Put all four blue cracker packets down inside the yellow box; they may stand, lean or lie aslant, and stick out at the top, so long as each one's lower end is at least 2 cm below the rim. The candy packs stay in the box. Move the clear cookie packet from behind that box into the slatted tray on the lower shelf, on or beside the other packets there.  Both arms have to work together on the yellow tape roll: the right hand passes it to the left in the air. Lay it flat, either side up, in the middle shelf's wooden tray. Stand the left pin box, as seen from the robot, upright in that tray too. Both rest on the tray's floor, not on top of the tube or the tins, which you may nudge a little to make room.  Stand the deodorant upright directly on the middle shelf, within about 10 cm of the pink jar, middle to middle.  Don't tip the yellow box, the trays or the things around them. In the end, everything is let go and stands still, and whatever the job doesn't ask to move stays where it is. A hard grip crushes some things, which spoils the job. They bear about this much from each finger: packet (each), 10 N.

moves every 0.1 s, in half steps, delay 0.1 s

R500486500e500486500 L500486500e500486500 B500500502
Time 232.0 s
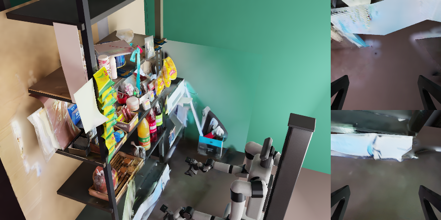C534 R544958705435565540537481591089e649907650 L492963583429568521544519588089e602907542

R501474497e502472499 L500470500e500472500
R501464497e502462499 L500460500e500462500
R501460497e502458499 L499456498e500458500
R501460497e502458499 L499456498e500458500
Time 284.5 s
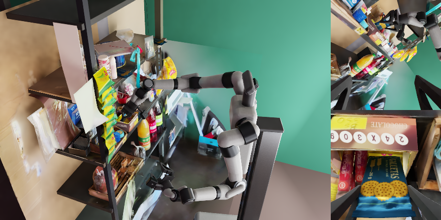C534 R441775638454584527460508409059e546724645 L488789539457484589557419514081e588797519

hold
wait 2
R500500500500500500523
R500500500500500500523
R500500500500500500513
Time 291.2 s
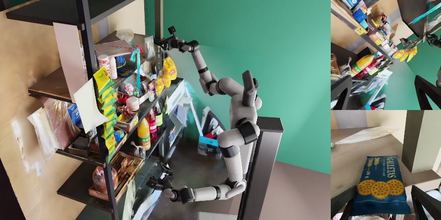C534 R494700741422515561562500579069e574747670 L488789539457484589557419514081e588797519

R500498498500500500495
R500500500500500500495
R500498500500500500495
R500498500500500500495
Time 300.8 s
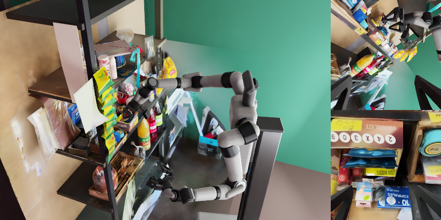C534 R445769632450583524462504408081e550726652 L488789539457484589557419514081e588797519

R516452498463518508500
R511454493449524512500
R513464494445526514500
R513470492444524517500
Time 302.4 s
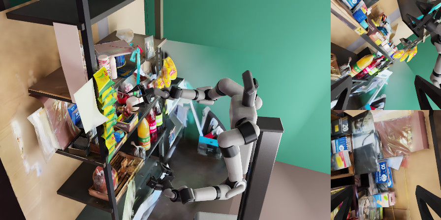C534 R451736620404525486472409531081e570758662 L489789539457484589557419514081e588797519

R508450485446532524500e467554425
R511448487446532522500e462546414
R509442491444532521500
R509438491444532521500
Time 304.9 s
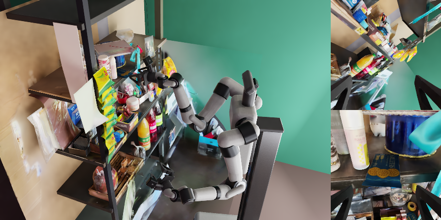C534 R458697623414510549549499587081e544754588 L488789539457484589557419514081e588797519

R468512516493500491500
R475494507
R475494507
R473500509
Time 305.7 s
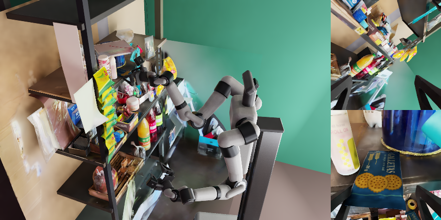C534 R449702629415518550551500586081e542749588 L489789539457484589557419514081e589797519

R490490499500498504495
R494490499500498504495
R496492500500498504495
R500490498500498504495
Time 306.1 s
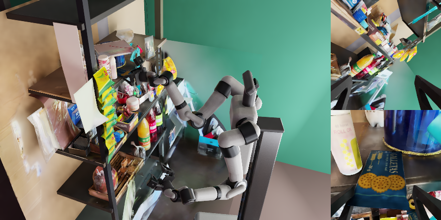C534 R448702628415518549550500587072e542748587 L489789539456484589557419514081e589797519

R502492500500500504495
R500494500502500502495
R502496500500500502495e497496508
R502496500500500502495
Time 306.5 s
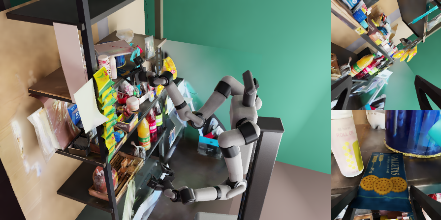C534 R448701628414517548549500587065e542748588 L489789539456484589557419514081e589797519

R502496500500500500495
R502496502500502500495
R502498500500500500495
R502498502500500500495
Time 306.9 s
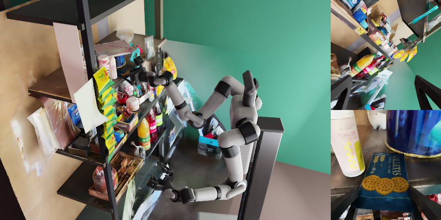C534 R447701628414517548549500587060e542749588 L489789539456484589557419514081e589797519

R500498500500500500508
hold
hold
hold
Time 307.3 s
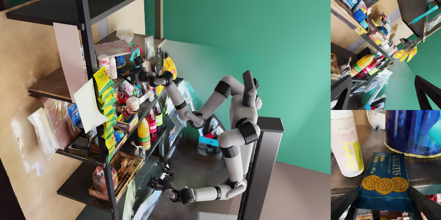C534 R448701628414517548549500587060e542749588 L489789539456484589557419514081e589797519

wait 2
R510482497
R517466492502502504500
R540460483508508513500
R562464475512514521500
R555486472528506515500
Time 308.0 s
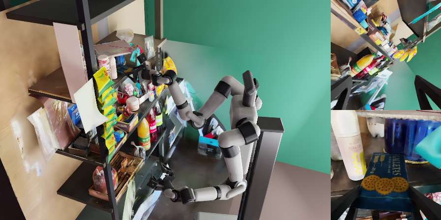C534 R454694624415509551552500586060e543750589 L489789539456484589557419514081e589797519

R537510474541500505500
R526520467556494498500
R523516455566490494500
R521514453570490492500e524544606
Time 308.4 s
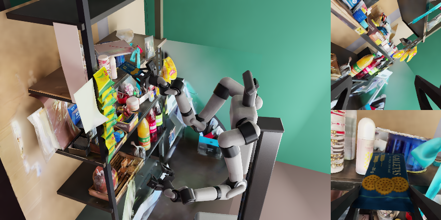C534 R461693618414491551552481584060e546762598 L489789539456484589557419514081e589797519

R519512454570490492500e522524608
R515514452565486489500
R511518456566486482500
R512516462566488480500
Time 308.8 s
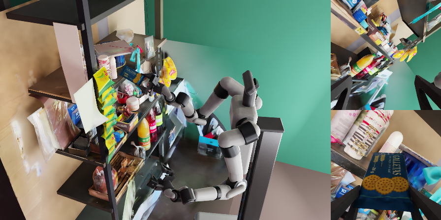C534 R465698607408476532540436566060e551765624 L489789539456484589557419514081e589797519

R510514463566486478500
R505518473564488475500
R501520478561488473500
R498522484561488469500
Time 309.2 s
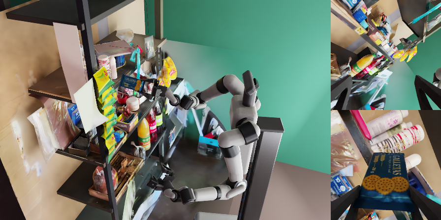C534 R467703599402483513521408534060e554749648 L489789539456484589557419514081e589797519

R496526486558488465500
R495526494556488463500e532396549
R494530499556488461500
R491538511554490458500
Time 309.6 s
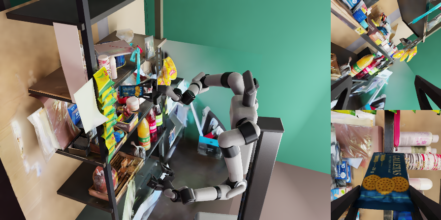C534 R466709596400506500494400495060e560727660 L489789539456484589557419514081e589797519

R490542517554490458500
R488542532554492458500
R488544536551490456500
R491542543551490456500
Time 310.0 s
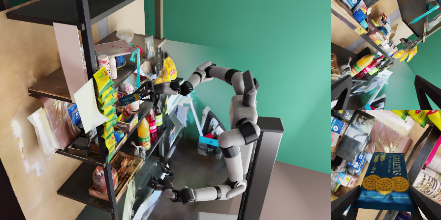C534 R464718598407537499467416457060e566713664 L489789539456484589557419514081e589797519

R490540551552490458500
R493542559550488458500
R493544563550486458500
R496546571550484458500
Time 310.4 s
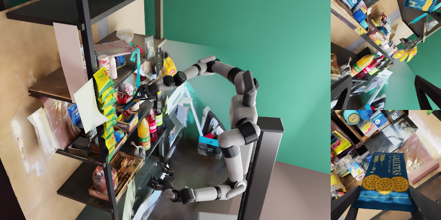C534 R462729608422563509452451428060e569704664 L489789539456484589557419514081e589797519

R498544575550484458500
R501540564544482463500
R501536558541482467500
R501526544530488476500
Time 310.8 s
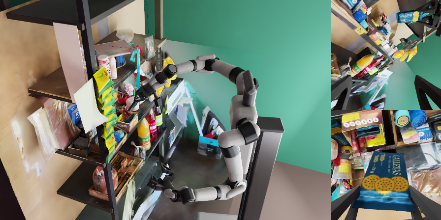C534 R462738623441577524454492412060e567701661 L489789539456484589557419514081e589797519

R500516532520492486500
R500506514511496493500
R498500504
hold
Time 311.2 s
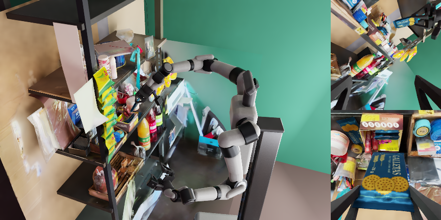C534 R462742629447580529459506409060e565701659 L489789539456484589557419514081e589797519

hold
hold
hold
hold
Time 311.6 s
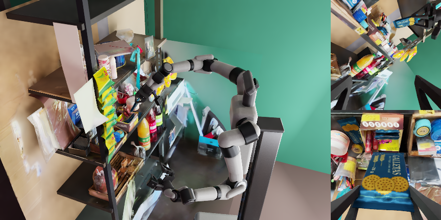C534 R462742629447580530458507409060e565701659 L489789539456484589557419514081e589797519

hold
R477502511504500498500
R456508517508502497500
R444520519507504495500
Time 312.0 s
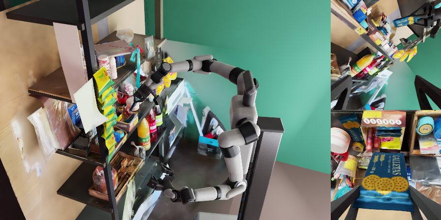C534 R459741631448579532458509410060e562702657 L489789539456484589557419514081e589797519

R445528508507500493500
R455544507504500496500
R468552500
R476558499
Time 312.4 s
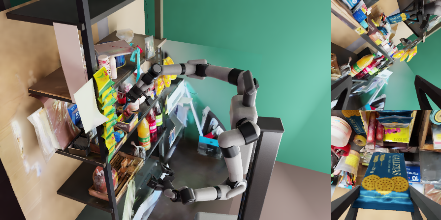C534 R449746635450578538455515412060e554705650 L489789539456484589557419514081e589797519

R476558503
R480556500
R481552496
R485542492
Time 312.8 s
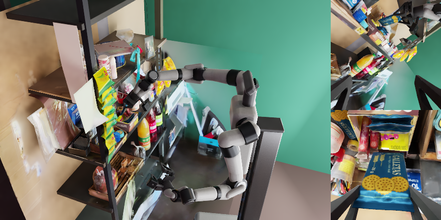C534 R444756637450578538456515412060e551711648 L489789539456484589557419514081e589797519

R489536489
R493534493
R494536497
R494536503
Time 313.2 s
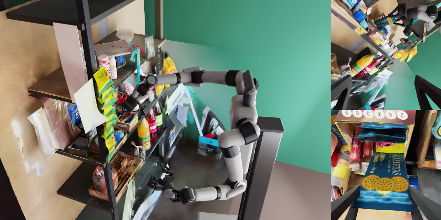C534 R442762636450578537457515411060e549714646 L489789539456484589557419514081e589797519

R496536502
R498524498
R500512496
R499506494
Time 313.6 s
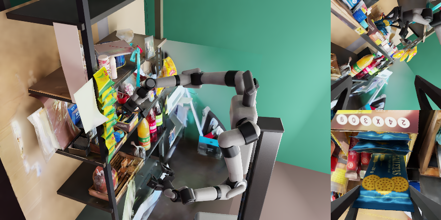C534 R442768637451578537456515411060e548716645 L489789539456484589557419514081e589797519

R499502494
R499502494
R500504496
R500502496
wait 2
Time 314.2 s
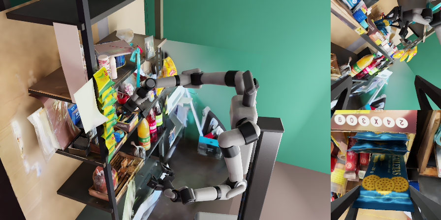C534 R441768637450579537456514411060e548717645 L489789539456484589557419514081e589797519

hold
R500502500500500500522
R500500500500500500522
R502500500500500500513
hold
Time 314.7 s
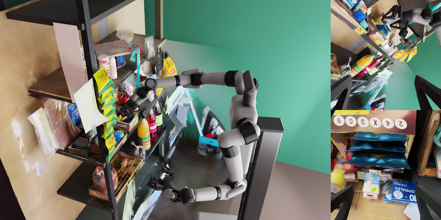C534 R441768636450579537457514411080e548717645 L489789539456484589557419514081e589797519

hold
hold
R511478493
R524460483
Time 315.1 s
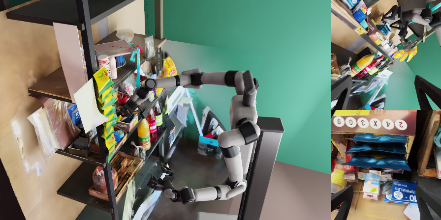C534 R441768636450579537457514411081e548717645 L489789539456484589557419514081e589797519

R531456488496506502500
R530454499489514507500
R540470514478528515500
R546482519468536520500
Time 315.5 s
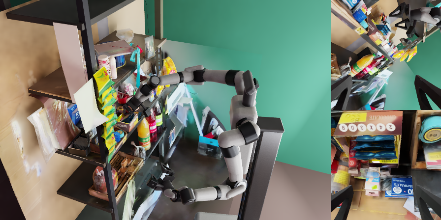C534 R447762631450580533454508412081e552714651 L489789539456484589557419514081e589797519

R549494527462542520500
R550508533460544521500
R546514529458542523500
R541516523457540525500
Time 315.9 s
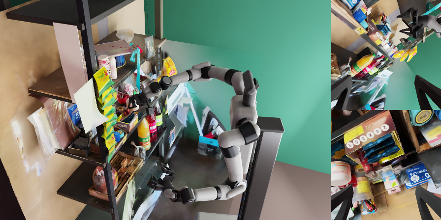C534 R456758634443578526431471434081e565715664 L489789539456484589557419514081e589797519

R537522526456540523500
R533526524456538523500
R527530527457538525500
R523530528455538525500
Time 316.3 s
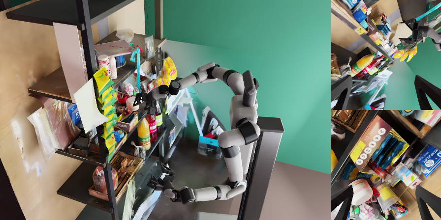C534 R462762638435574518425441469081e573720670 L489789539456484589557419514081e589797519

R519532526456534523495
R517534526458532523495
R515538526456532523495
R515544528452534524495
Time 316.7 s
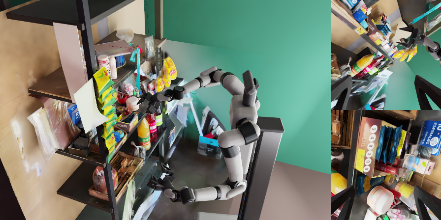C534 R465767642425565513436424508076e579729674 L489789539456484589557419514081e589797519

R514550531450534522495
R513554529450532520500
R511554527448532522500
R509552523446530522500
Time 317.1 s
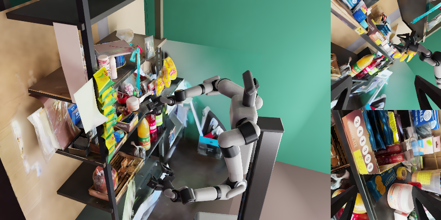C534 R466774650416554512458424549071e585747674 L489789539456484589557419514081e589797519

R507552523446530522500e536604464
R503548524446530522500e533600452
R499544528444530524500
R498540532444530524500
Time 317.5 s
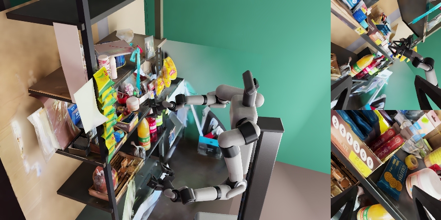C534 R467781654411544511480440577071e591766668 L489789539456484589557419514081e589797519

R499542530444528523500
R498534532444528524500
R495528531450528524500e501570405
R495526529454524521500e493558404
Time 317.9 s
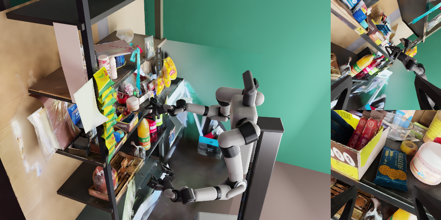C534 R466788661407533515506472596071e595783654 L489789539456484589557419514081e589797519

R496518517466516516500
R497510512477510511500
R497500506489504505500
R499498506e494504485
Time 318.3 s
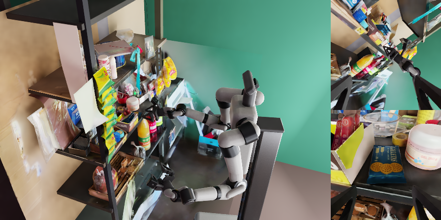C534 R466793665406526520520498598071e593791640 L489789539456484589557419514081e589797519

R500496502e497504488
R500498502
hold
hold
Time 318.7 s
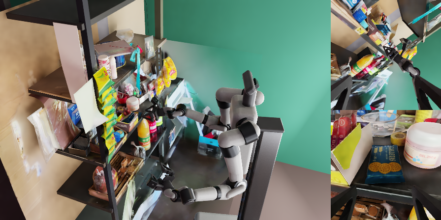C534 R466793666406526520521500598071e593792638 L489789539456484589557419514081e589797519

hold
hold
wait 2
R484506502
R466514506
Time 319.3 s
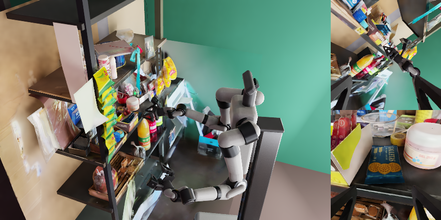C534 R466793666406526520521500598071e592792638 L489789539456484589557419514081e589797519

R462514504
R464500500e464494486
R466498500e466494484
R466502500
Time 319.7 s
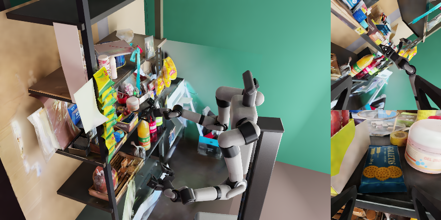C534 R459796668406527520521499598071e587790637 L489789539456484589557419514081e589797519

R468502504
R470504503
R481502496500500500495
R493502493500500500495
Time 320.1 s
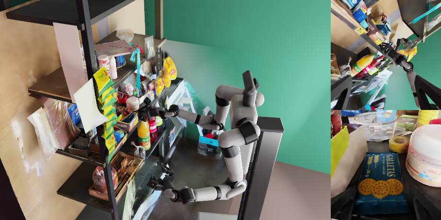C534 R453796670406526521522500598070e581788636 L489789539456484589557419514081e589797519

R499502494500500500495
R500502498500500500495
R500502498500500500495
R500502498500500500495
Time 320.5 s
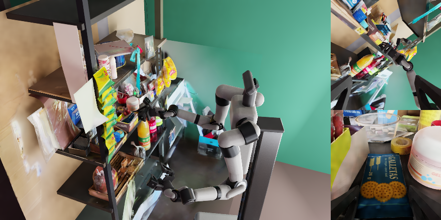C534 R453795669406526521521500598062e580788636 L489789539456484589557419514081e589797519

R500502498500500500495
R500502498500500500495
R500502498500500498495
R502502498500500498495
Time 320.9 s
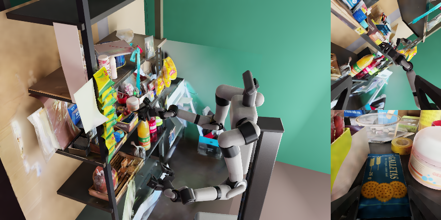C534 R453795669405525521521500598059e580788636 L489789539456484589557419514081e589797519

R500500500500500500508
hold
hold
hold
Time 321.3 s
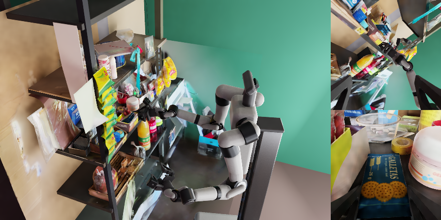C534 R453795669406525521521500598059e580788636 L489789539456484589557419514081e589797519

hold
R504478500
R506456497
R510432503511498495500
R513416511525496493500
R518392518547492487500
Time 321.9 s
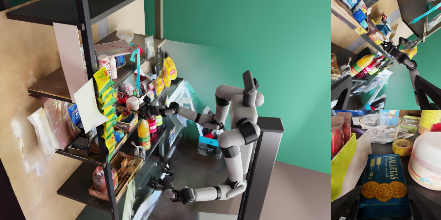C534 R455790668407530521520495598059e581787639 L489789539456484589557419514081e589797519

R520378518558486481500
R520370514564480479500
R519374508564478479500
R520386496562474477500e507392598
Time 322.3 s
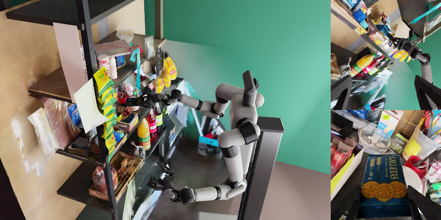C534 R459769671409535524506456589059e583775656 L489789539456484589557419514081e589797519

R519392490562472477500
R516402480560468477500
R513408476558466475500
R511416471556464476500
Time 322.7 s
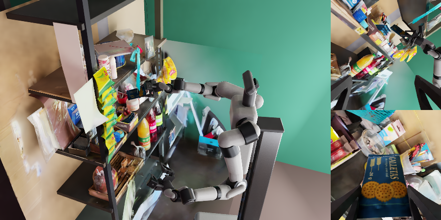C534 R463752668412543520478425563059e585751673 L489789539456484589557419514081e589797519

R510420463556462476500
R509432453553460474500
R506436449549460474500
R502446447547458474500
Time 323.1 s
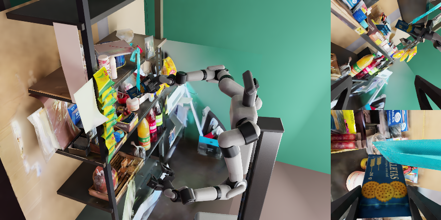C534 R464742660416553514452417528059e587728679 L489789539456484589557419514081e589797519

R498456450547458474500e489440489
R498470444545458473500e478458486
R495470440545458473500
R493476438545458473500
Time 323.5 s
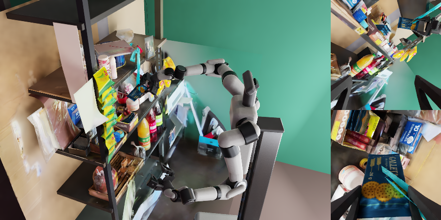C534 R465737648427568509432430477059e584716676 L489789539456484589557419514081e589797519

R493488438545458473500
R491494443545458475500
R492494445546458477500
R491494455548460476500
